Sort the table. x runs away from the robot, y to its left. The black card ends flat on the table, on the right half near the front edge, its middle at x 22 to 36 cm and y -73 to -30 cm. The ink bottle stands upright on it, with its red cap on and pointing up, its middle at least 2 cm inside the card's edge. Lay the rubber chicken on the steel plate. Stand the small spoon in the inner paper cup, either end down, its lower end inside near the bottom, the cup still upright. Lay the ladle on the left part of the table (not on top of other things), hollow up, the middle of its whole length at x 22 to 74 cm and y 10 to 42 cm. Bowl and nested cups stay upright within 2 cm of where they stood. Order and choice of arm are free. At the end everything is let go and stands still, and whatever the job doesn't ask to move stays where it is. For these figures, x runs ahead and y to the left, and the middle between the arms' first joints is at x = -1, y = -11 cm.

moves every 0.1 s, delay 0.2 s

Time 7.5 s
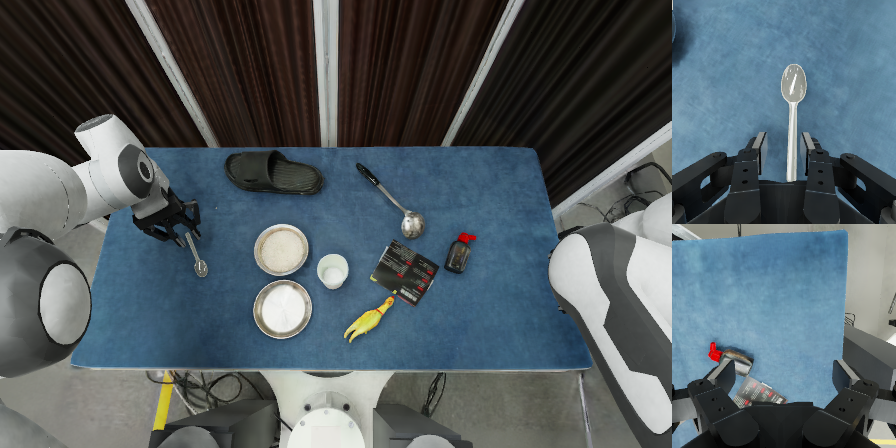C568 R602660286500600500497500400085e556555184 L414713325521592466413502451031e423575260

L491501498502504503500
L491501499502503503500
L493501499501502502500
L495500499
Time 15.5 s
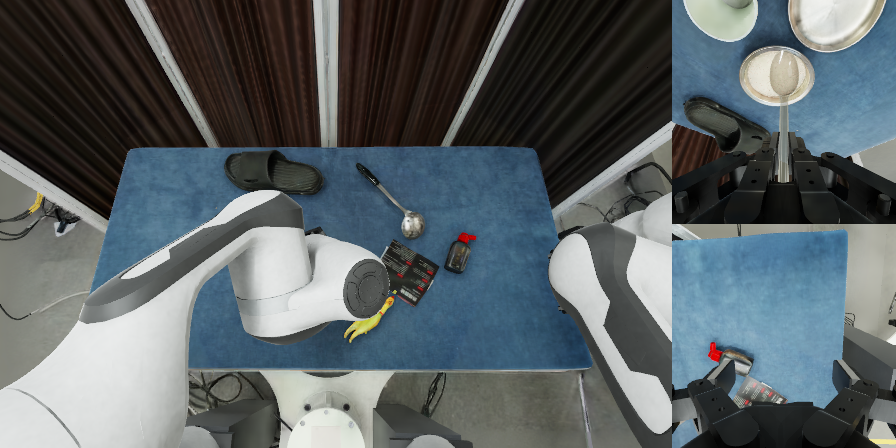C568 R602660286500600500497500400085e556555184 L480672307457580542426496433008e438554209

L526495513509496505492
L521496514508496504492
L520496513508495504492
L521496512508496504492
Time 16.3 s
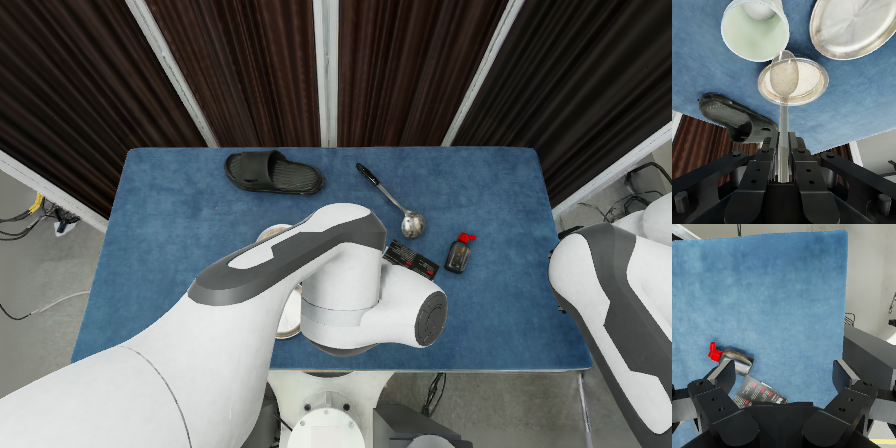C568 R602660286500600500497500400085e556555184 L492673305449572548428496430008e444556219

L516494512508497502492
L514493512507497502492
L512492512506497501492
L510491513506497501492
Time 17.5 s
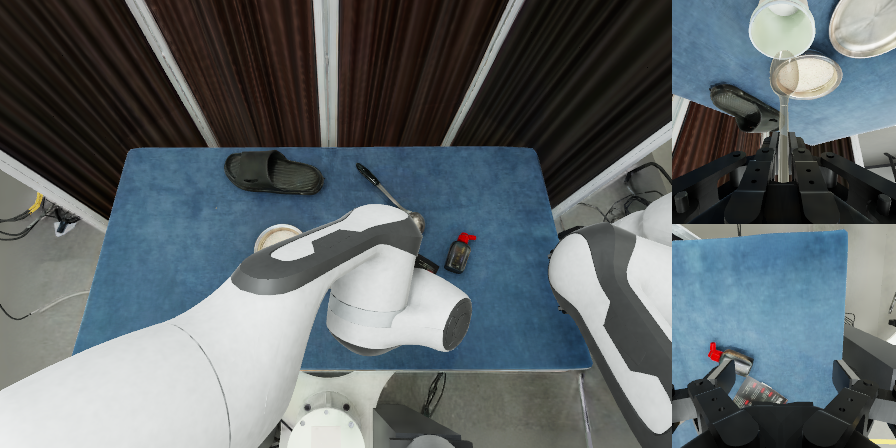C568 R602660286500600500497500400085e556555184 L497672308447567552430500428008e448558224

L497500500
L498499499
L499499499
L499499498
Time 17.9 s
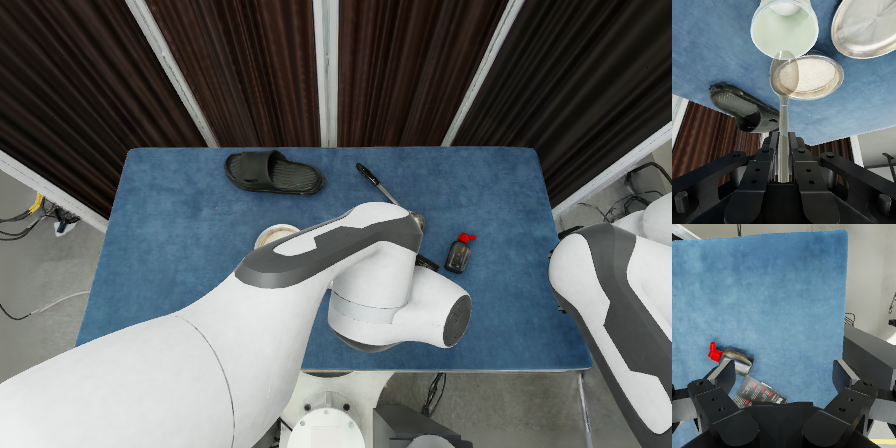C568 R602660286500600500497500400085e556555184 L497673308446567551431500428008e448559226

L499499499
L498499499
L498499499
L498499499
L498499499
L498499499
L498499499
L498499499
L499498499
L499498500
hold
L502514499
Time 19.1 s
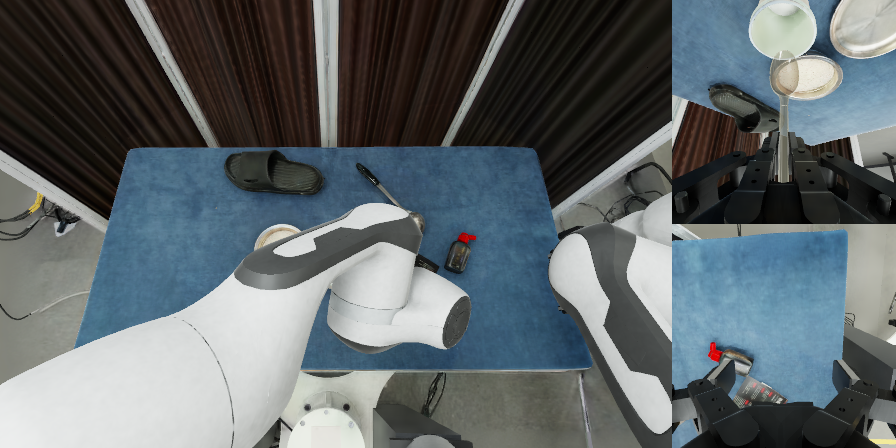C568 R602660286500600500497500400085e556555184 L497673308446567551431499428008e448559225

L504530499
L505535498
L506543498
L508544498
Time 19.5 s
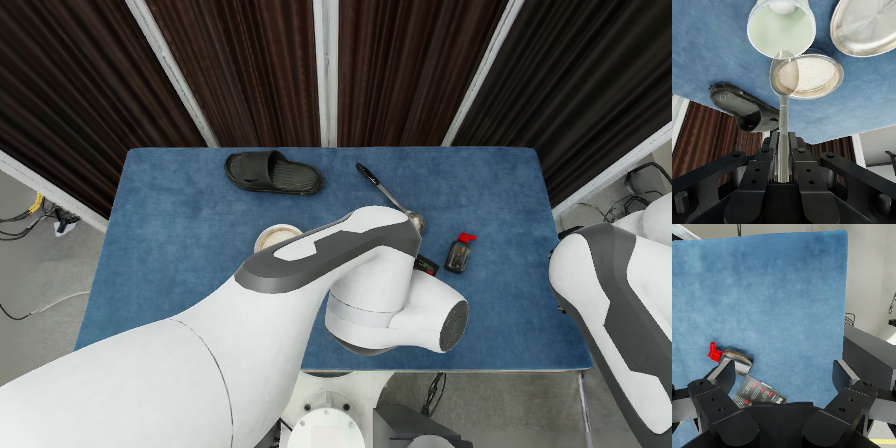C568 R602660286500600500497500400085e556555184 L496674308447566553430500429008e448559226

L509542499
L509533500
L509528501
L510524502
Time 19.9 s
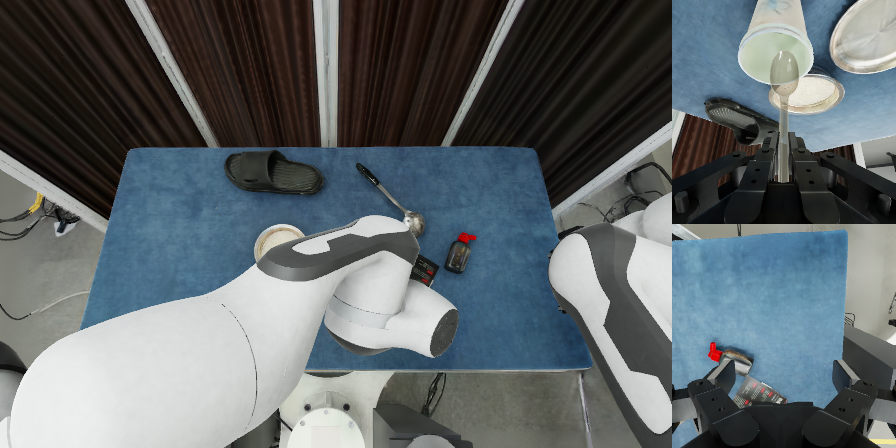C568 R602660286500600500497500400085e556555184 L496683306447566553429499429008e450561231

L510521503
L510521503
L510521503
L511521504
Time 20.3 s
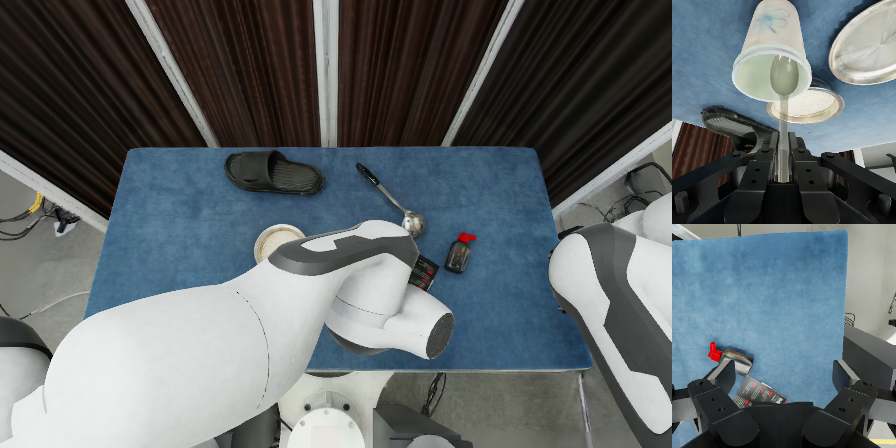C568 R602660286500600500497500400085e556555184 L496688306447566552429499429008e452563234

L511520504
L511520504
L511517504
L510514504
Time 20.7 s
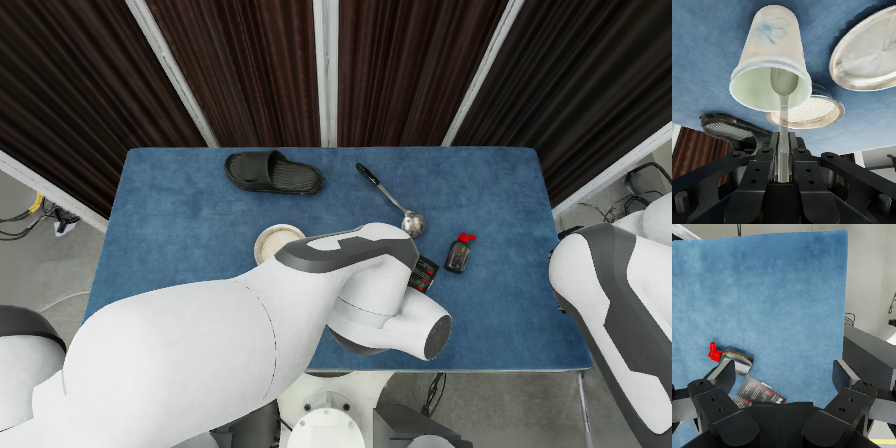C568 R602660286500600500497500400085e556555184 L496691306447567552429499429008e453564236

L510512504
L510510504
L510510504
L509510504
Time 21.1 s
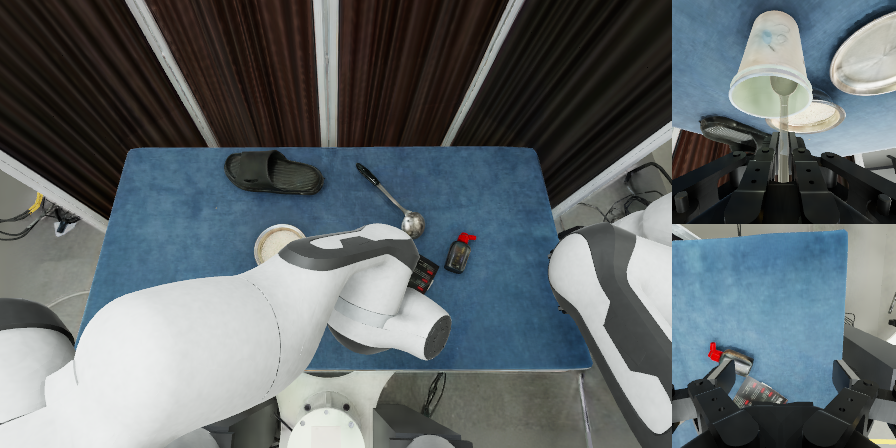C568 R602660286500600500497500400085e556555184 L496693305447567552429499429008e453565237

L508510504
L506508503
L502505502
hold
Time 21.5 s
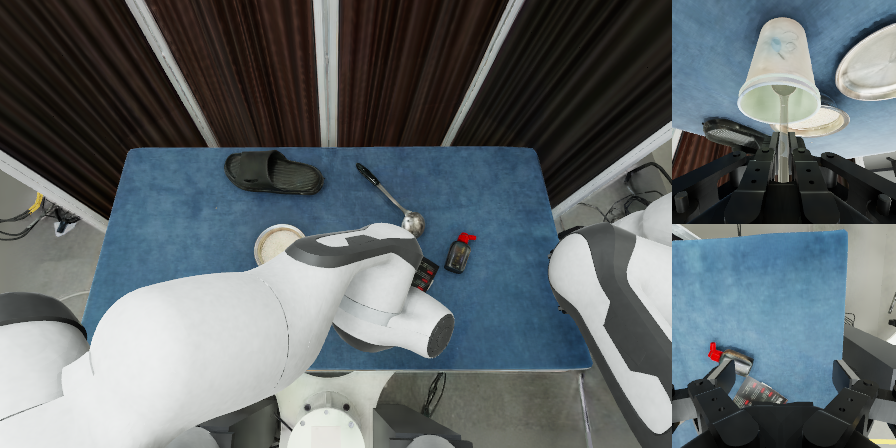C568 R602660286500600500497500400085e556555184 L498694306447567552430500429008e455566239

L498496500
L498494500
L498494499
L498495499
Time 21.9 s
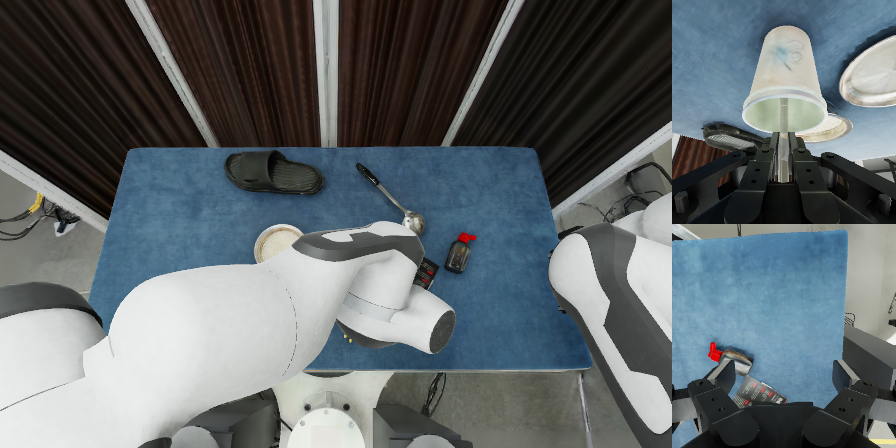C568 R602660286500600500497500400085e556555184 L499696307447567551431500428008e456567241

L499496498
L499496498
L499496498
L499497498
L498498498
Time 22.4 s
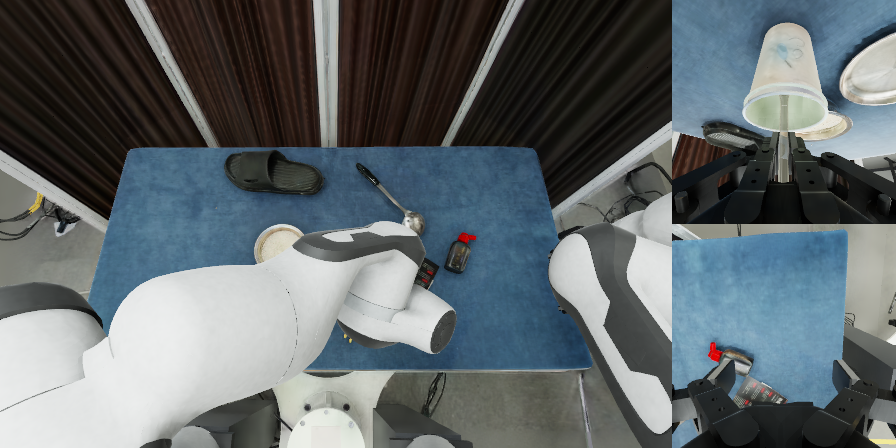C568 R602660286500600500497500400085e556555184 L499696307446567551431500428008e456567241

L498499498
L497500497
L497501497
L498501498
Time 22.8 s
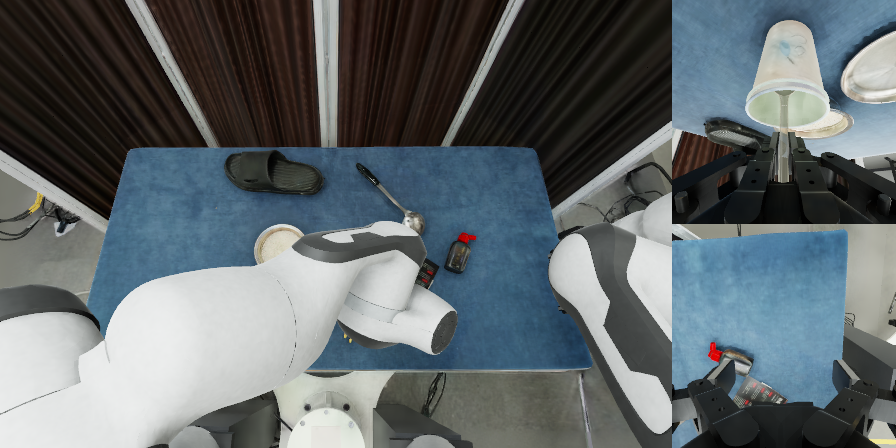C568 R602660286500600500497500400085e556555184 L499695307446567552430500428008e456567240

hold
hold
hold
hold
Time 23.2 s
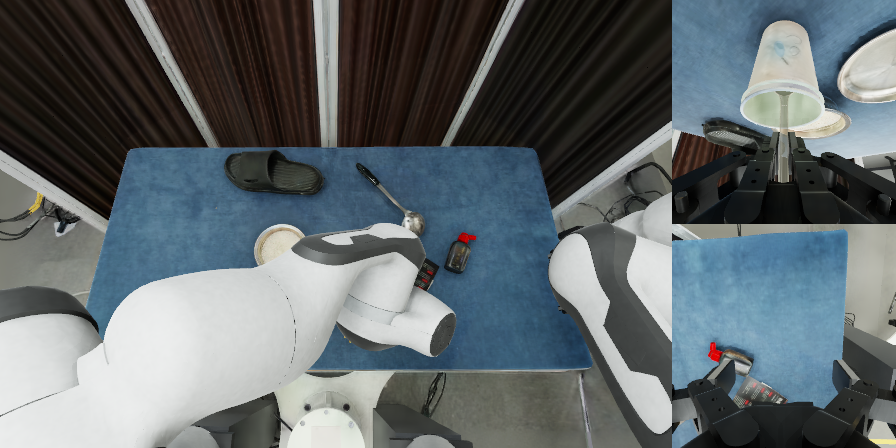C568 R602660286500600500497500400085e556555184 L499695306446566552430500428008e456567240

R500500500500500500460 L500500500500500500534
R500500500500500500460 L500500500500500500534
R500500500500500500460 L500500500499500500534
R500500500500500500473 L500500500499500500522
R500500500500500500488 L500500500499500500509
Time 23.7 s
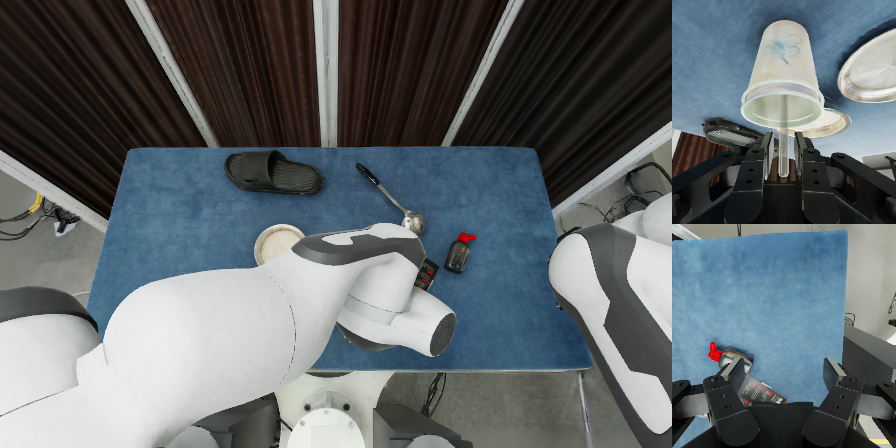C568 R602660286500600500497500400061e556555184 L499695306446566552430500428027e456567240

hold
hold
hold
hold
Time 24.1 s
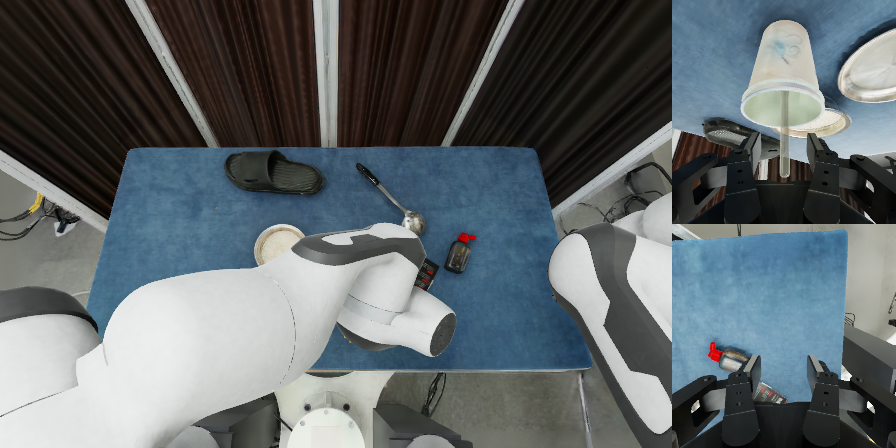C568 R602660286500600500497500400042e556555184 L499695307446566552430500428042e456567240

hold
hold
hold
hold
hold
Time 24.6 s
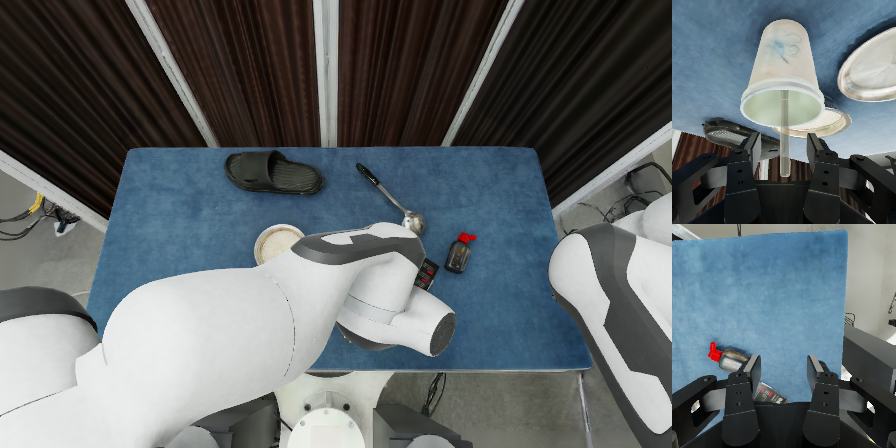C568 R602660286500600500497500400042e556555184 L499695307446566552430499429042e456567240

hold
R491506510500503500500
R481512520501507500500
R473517529501510500500
R470522536500511500500 L506489494
R470526539500511499500 L513476488
R472527540500512499500 L518464483
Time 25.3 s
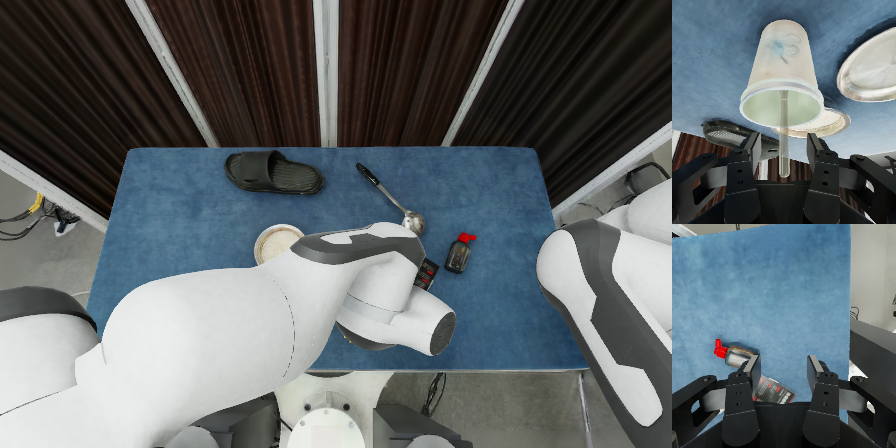C568 R597661290499600501491501400042e556555186 L499695306446567551430499428042e455566239

R482522532500509499500 L515467487
R482521533500509500500 L506461490501497498500
R480520535500510500500 L496459493499493495500
R476521538501512500500 L489455494498490492500
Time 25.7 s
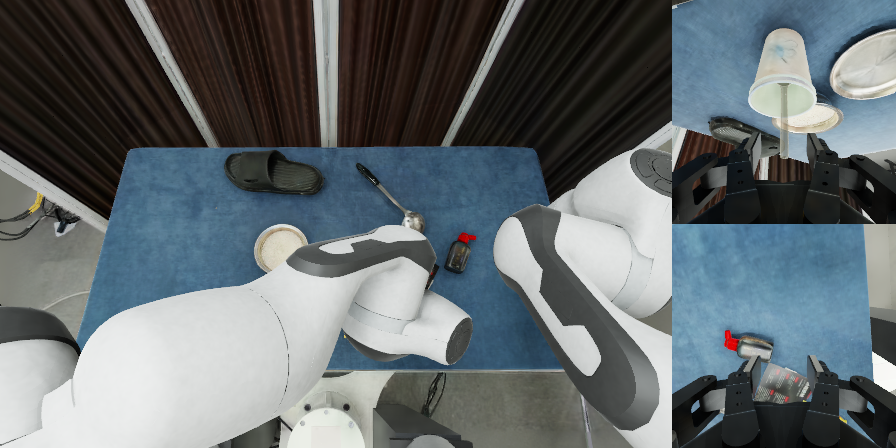C568 R588667298500600500481500402042e557553195 L503687302448569550430499428042e454563234

R472523542501512500500 L480456496497489490500
R470525543501512500500 L472459496497489488500
R470526543500512500500 L466465495497490488500
R471527543500512500500 L457475494497490488500
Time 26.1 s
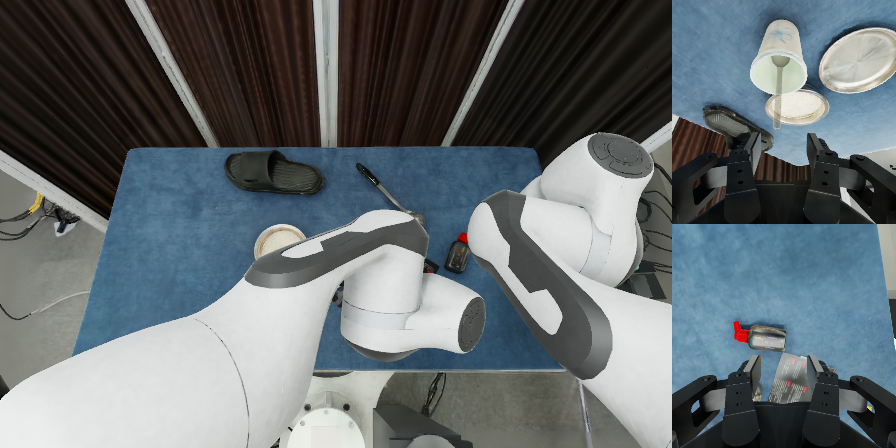C568 R581671307500600500470500405042e557553204 L502675300449575542438502421042e449559225

R472527543500513500500 L451484492497490487500
R472526543501513500500 L447491491497489487500
R480521533501509501500 L459496492498492491500
R480520533501509501500 L459497492498492491500
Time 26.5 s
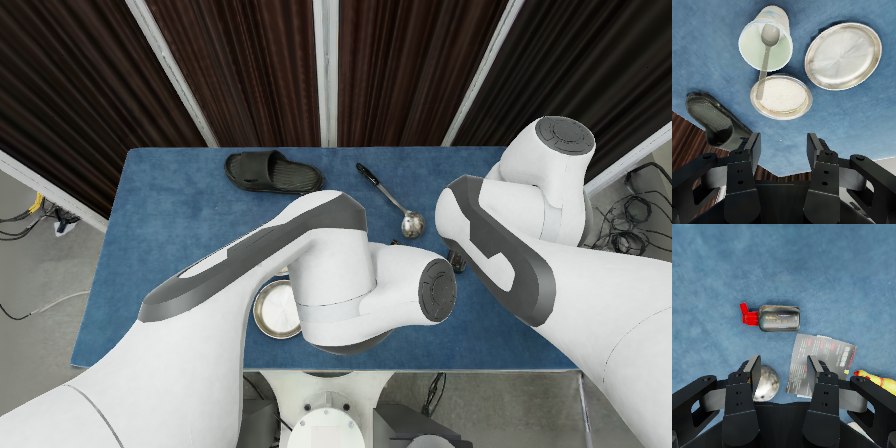C568 R572677317501600499459500409042e556555215 L492667299455583532448505415042e441555211

R479520533501510501500 L460498491498492490500
R475521537502511501500 L455498491497491489500
R478519532502509501500 L462498493498493491500
R477521533502509501500 L460497492498492491500
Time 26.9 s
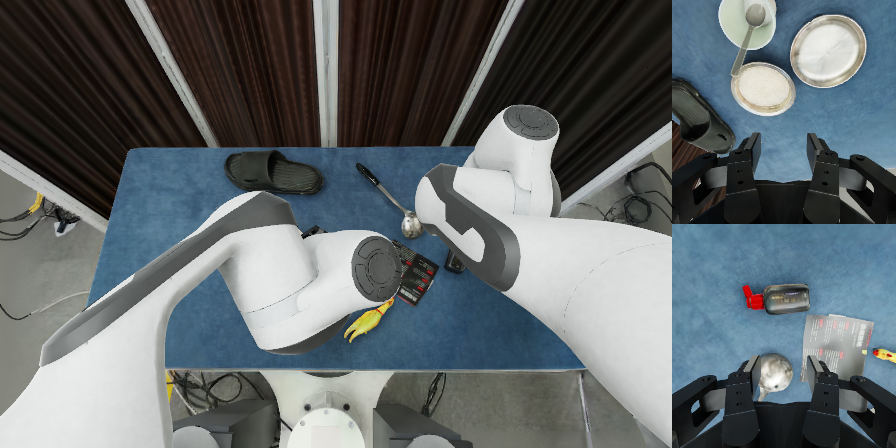C568 R566682325501600499451499413042e555557225 L480666297460588525456506410042e436554201

R476522534501510501500 L459496491497492490500
R473523538501511501500 L455497490497491488500
R478520532501509501500 L464497492498493490500
R477522534501509501500 L462497492498492490500
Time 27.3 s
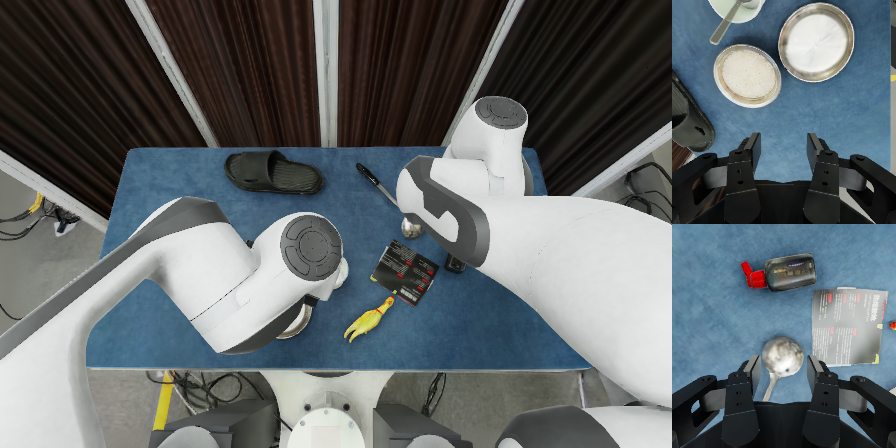C568 R560686332501600499443500418042e554560232 L468665296467592518465506406042e431554193

R476523535502510501500 L461498490497492490500
R473524538502511501500 L457498490496490488500
R478520532502509501500 L465499491497493491500
R476521533501509501500 L463498491497492490500
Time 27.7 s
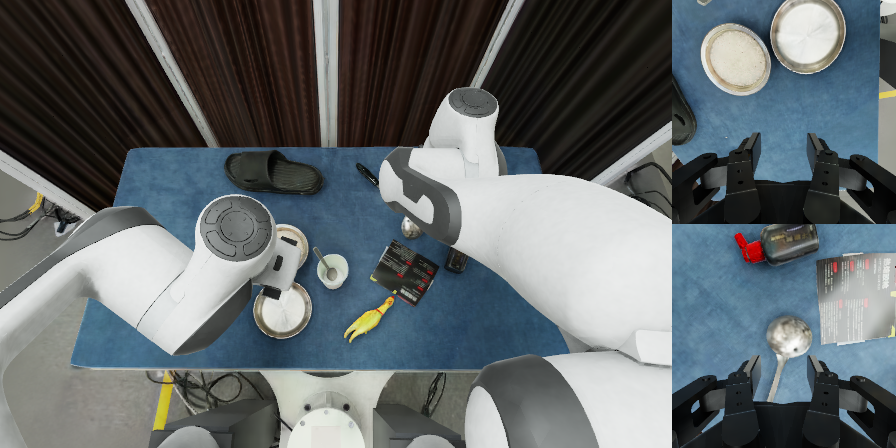C568 R553690340501600499436500424042e552564240 L457664295475596513474506404042e427555187

R476522535501510501500 L462498489497492490500
R474522537501511502500 L459498489496491489500
R478520531501509502500 L465499489496492491500
R480519528501508502500 L469498489496493492500
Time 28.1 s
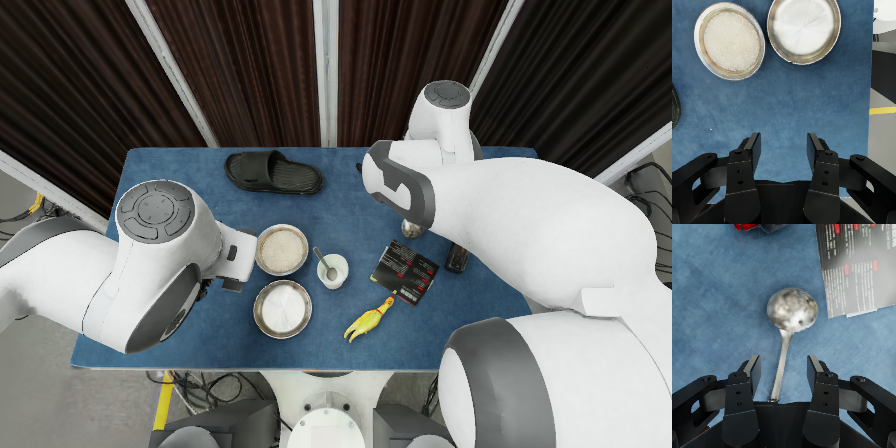C568 R546694348502600500429501430042e549568247 L445663294484598508483505402042e424556182

R484517525500507501500 L475497489496494493500
R485515522500507501500 L478497489496495494500
R487513520500506501500 L481498490496495494500
R489512517500505501500 L483498491496496495500
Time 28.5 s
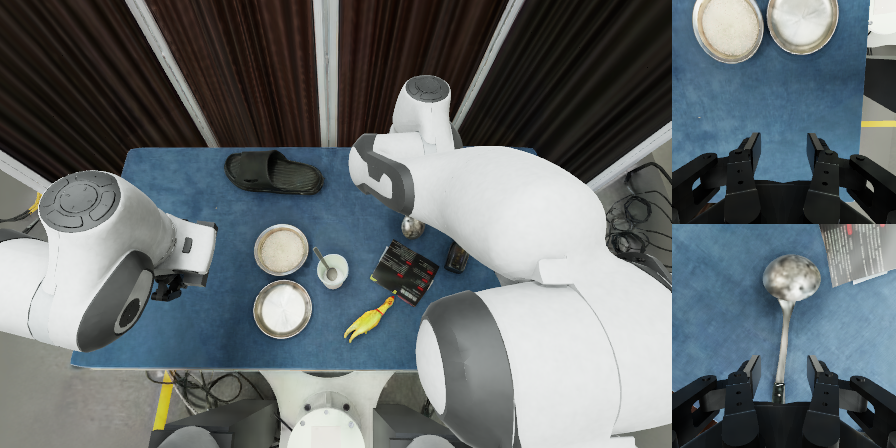C568 R541699354501600500424501435042e547573254 L436661293491600505491504401042e422558178

R491510514500504502500 L486498491496497496500
R493509512500504502500 L488499492496497496500
R494509511499504501500 L490498493497497496500
R494509511499504501500 L490498494497498496500
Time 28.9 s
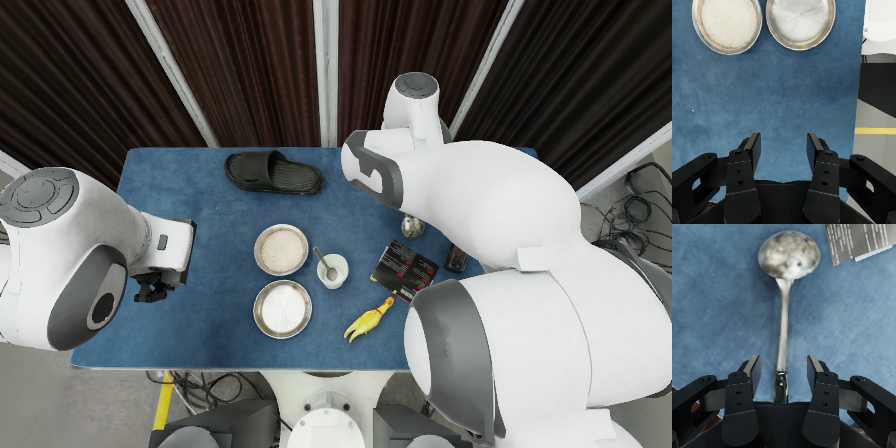C568 R538701358501600501422502438042e545576257 L431661292496600503495503400042e421558177

R493509511499504501500 L489497494497498497500
R494508509500503501500 L492498494497498497500
R496507507 L495498495497499498500
R498506505 L497498496497499499500
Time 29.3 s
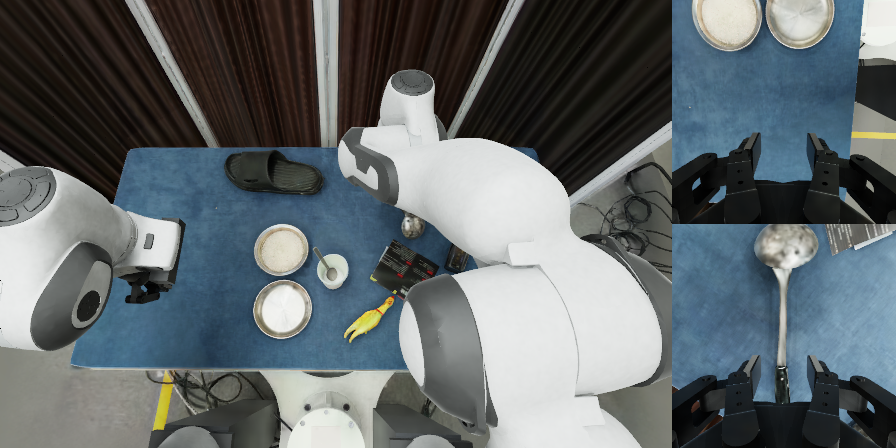C568 R536702360501600501420501440042e545578258 L428660291498600502497502400042e420559176

R500505504 L498499496497500499500
R500505504 L499499496
R501505504 L499499496
R501504503 L499498498
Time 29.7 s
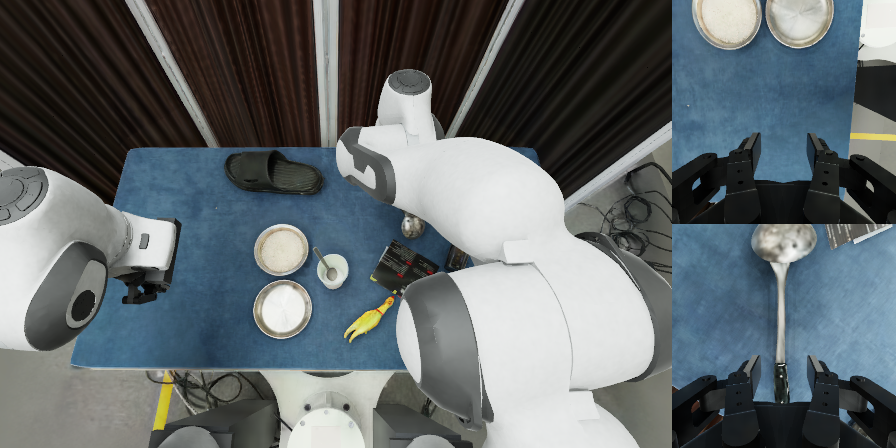C568 R535702361501600501419501441042e544579259 L427660291499600502497502400042e420559176

R501502502
R501501502
R501499501
L502501500
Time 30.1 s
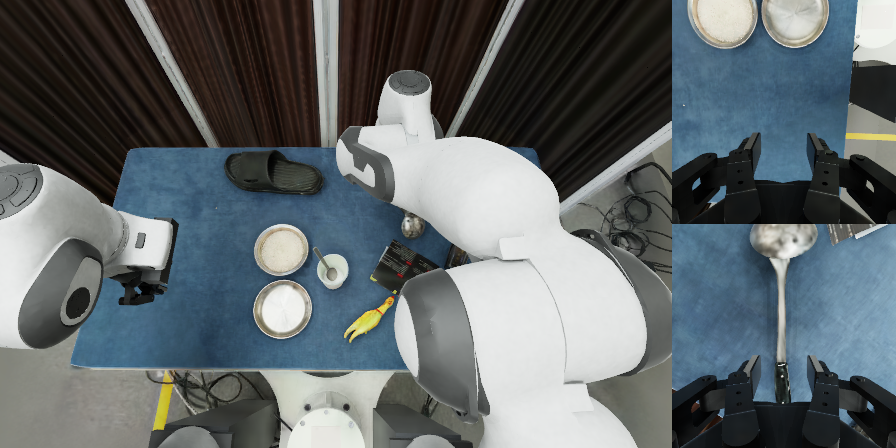C568 R535704362501600500419501442042e544580260 L427660290500600500498500400042e420559176

L502502500
L502502500
L502502500
L501502500
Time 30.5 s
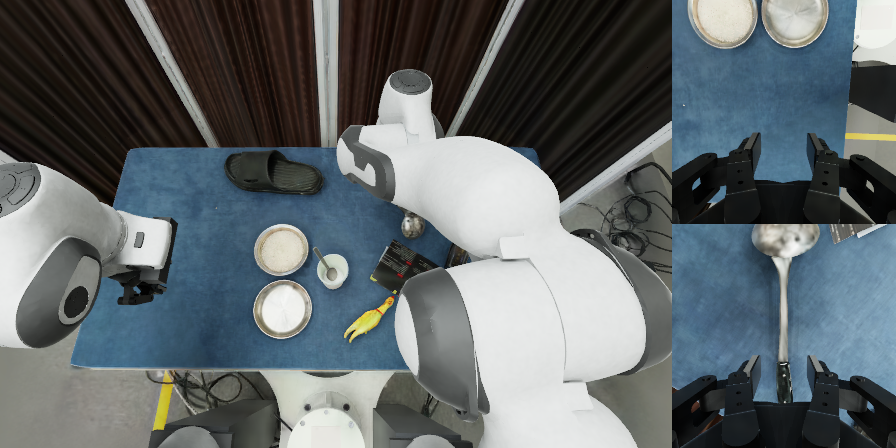C568 R535703362501600500419501442042e544580260 L427660290500600500498500400042e420559176

hold
hold
hold
hold
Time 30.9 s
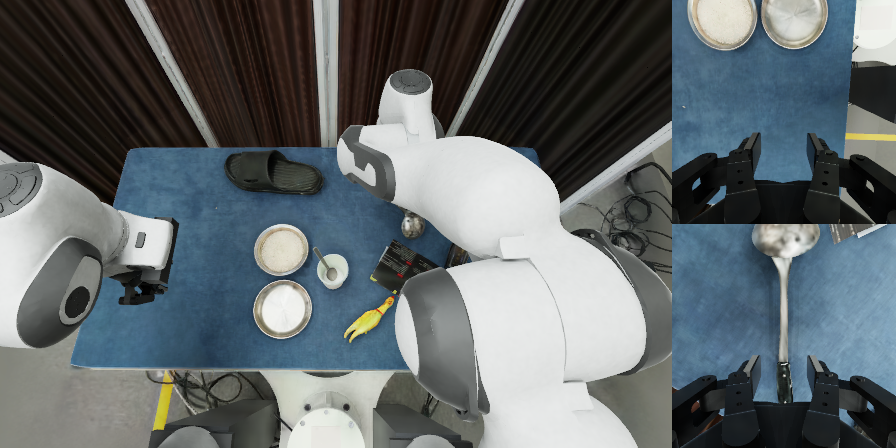C568 R535703362500600500419501442042e544580260 L427660290500600499497499400042e420559176

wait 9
R503512497
R504523496
R505530496
R504533498
R502532501
R501528504
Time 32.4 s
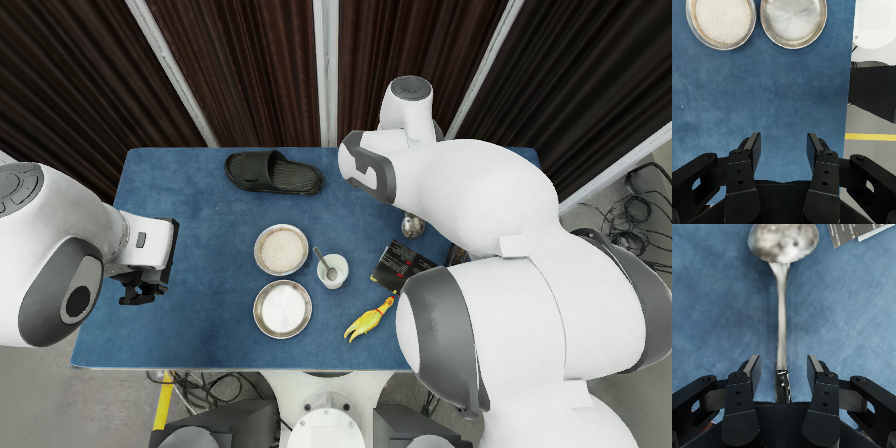C568 R536707360500600500418500442042e545580261 L427660290500600499497499400042e420559176

R500524505
R499520506
R499517506
R499516506
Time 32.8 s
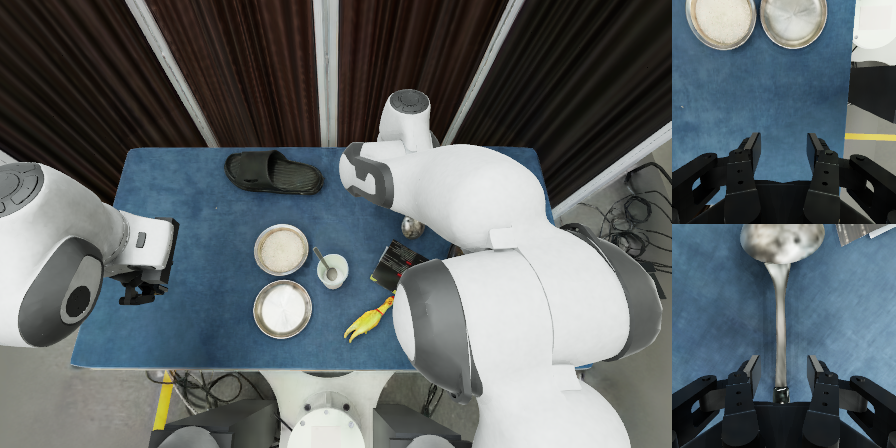C568 R537714359501600499418500442042e545583263 L427660290500600499497499400042e420559176

R499516507
R499516507
R500514507
R500511507
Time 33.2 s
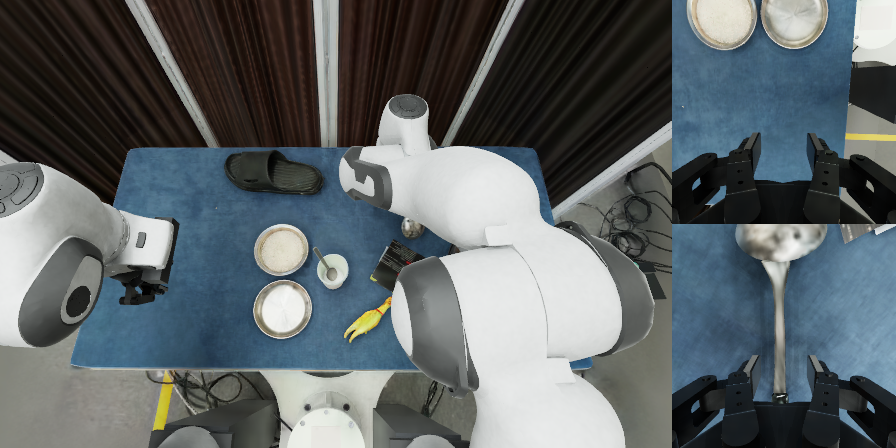C568 R537716359501600499418500442042e544584264 L427660290500600499497499400042e420559176

R499509508
R499507508
R499507508
R499507508
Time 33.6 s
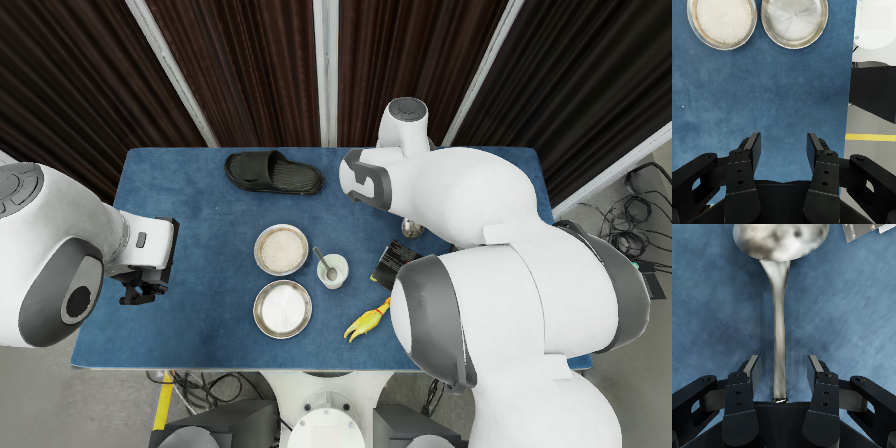C568 R537718359501600499418500442042e544585265 L427660290500600499498499400042e420559176

R499507507
R499506506
R500504504
R500501502
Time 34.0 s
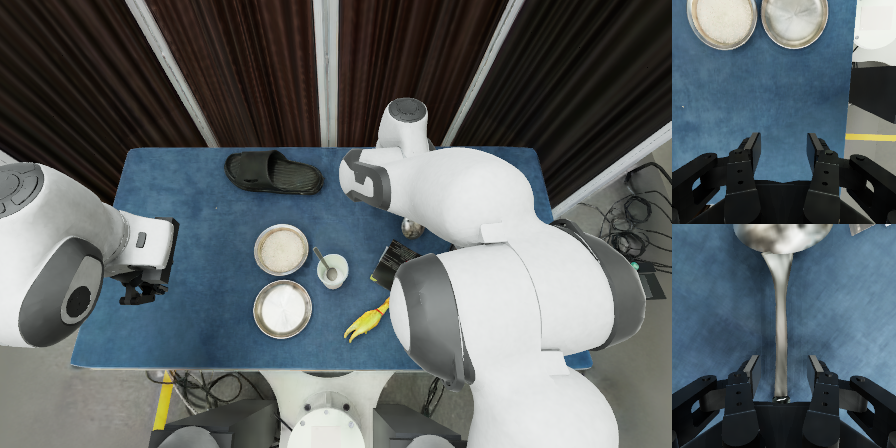C568 R537719360500600500419500442042e544586265 L427660290500600499498499400042e420559176

hold
R500498499
R501498499
R501498498
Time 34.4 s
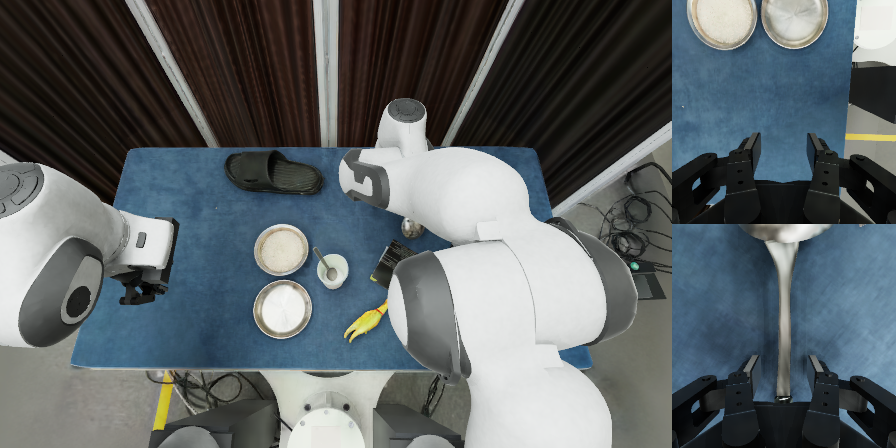C568 R537720361500600501419501442042e544587266 L427660290500600499498499400042e420559176

R501498498
R501498498
R500498498
R500498498
R500498498
R500498498
R500498498
R500498498
R500498498
R500498498
R500499498
R500499497
R500500497
R500500497
R500500498
hold
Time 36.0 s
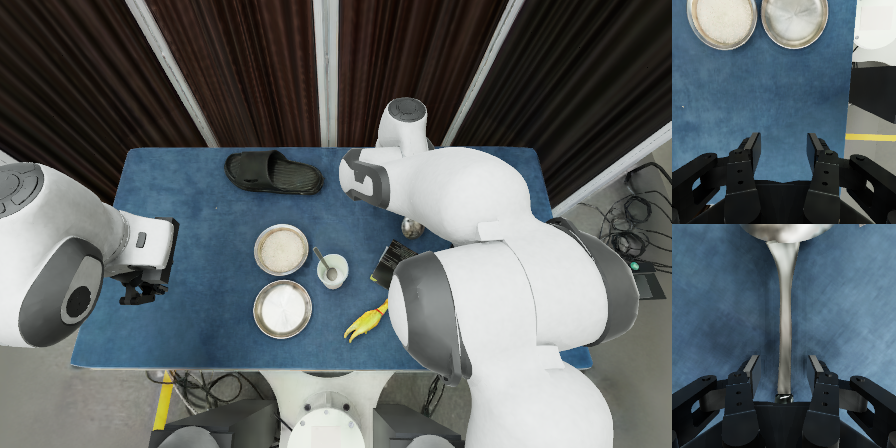C568 R537720361500600501419501442042e544587266 L427660290500600499498499400042e420559176

hold
hold
hold
R500500500499501500460 L500499500500500500508
R500500500499501500460 L500499500500500500508
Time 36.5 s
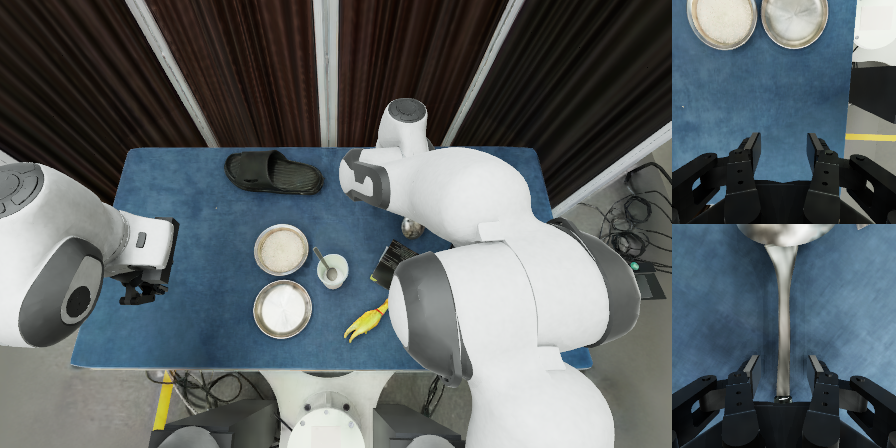C568 R537720361500600501419501442042e544587266 L427660290500600499498499400042e420559176

R500500500500500500460 L500499500500500500507
R500500501500500500474
R500500501500500500490
R500500501500500500490
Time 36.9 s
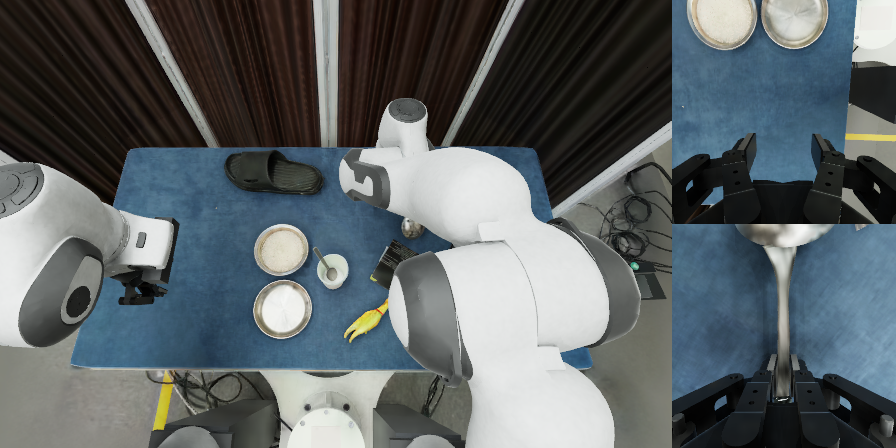C568 R537720361500600500419500442010e544587266 L427660290500600499498499400050e420559176

R500500501500500500490
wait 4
R500485500 L505499504497496496500
R499470499 L509499508494492493500
R499464499 L511499510492491491500
R495458496499502504490 L516500514488488487500
R491458491497503508490 L519501518485486484500
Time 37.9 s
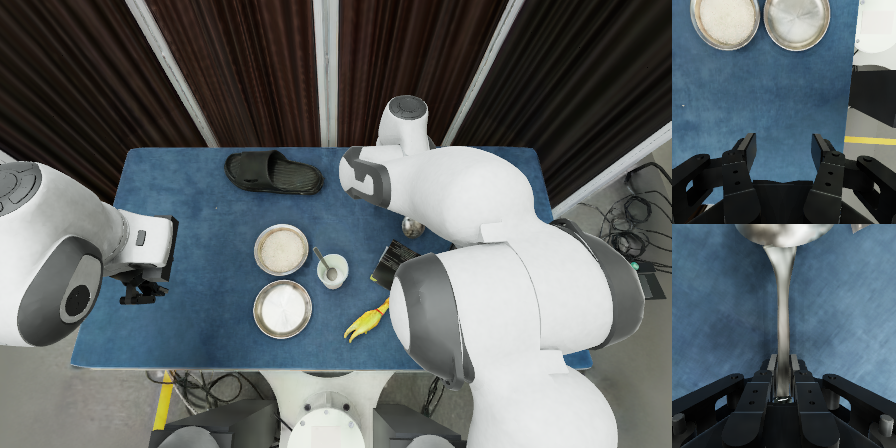C568 R536717361500600500419500442010e544585265 L428660290502600499501499400050e420558177

R487463485496504512490 L521502522483484482500
R485468481495504516490 L522503525482483481500
R484473479494505518490 L523503526482483481500
R484476477494505519490 L523503526482483481500
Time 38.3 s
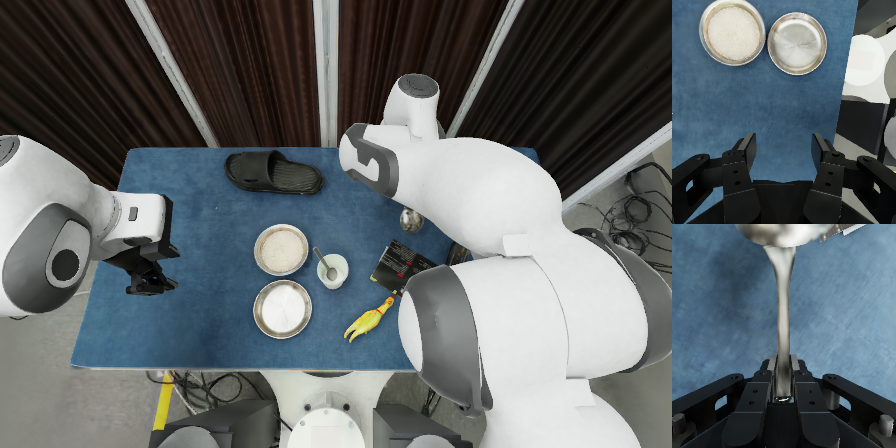C568 R533704360492600497417492445010e546580260 L432659292516598490514488402050e420556185

R483478478494506519490 L523502526483484482500
R482478478494506519490 L523501526483484482500
R482478478494506519490 L522501526483484482500
R482478477494506519490 L522500526483483481500
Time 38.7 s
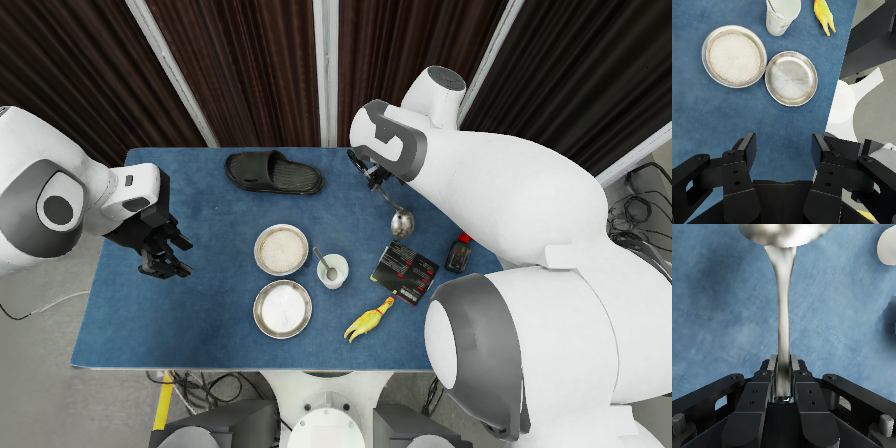C568 R527697354472596492418472451010e550576257 L438659297535592481526470408050e421554198

R482478477494506519490 L522500527483483481500
R483477477494506519490 L521501527484483481500
R483477478494506519490 L521501527484484482500
R484477478494507519490 L520501528484484482500
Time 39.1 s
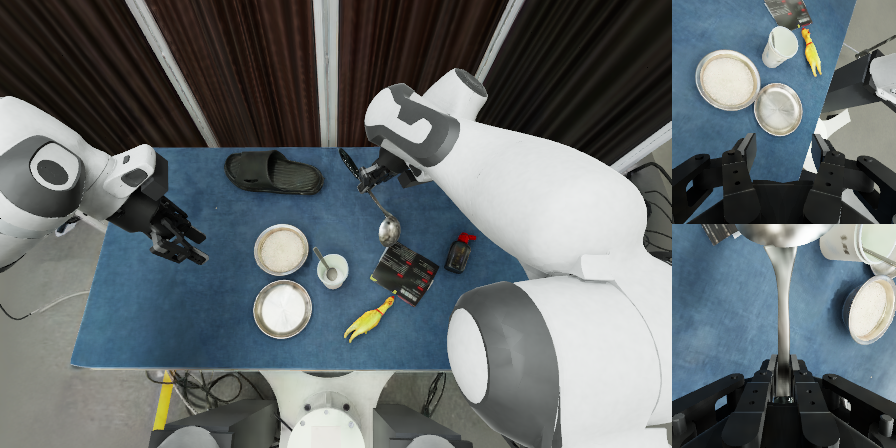C568 R520690349452587488423452459010e554573254 L444658302554581475534452419050e422554210

R484478478494507519490 L520500528485483482500
R484478477493507519490 L519500529485483482500
R484478477493506519490 L518500528485483482500
R484478477493506518490 L517499528485483481500
